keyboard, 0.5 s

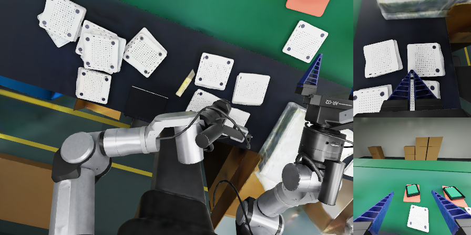R 379 536 -133, 15 27 95, 99 0 -16, 103. L 174 738 -356, 55 82 -19, -32 0 -95, 10. Camera 767, 0 89 -46, 100 0 0

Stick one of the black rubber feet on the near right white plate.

L> a2 f6 w1 x7
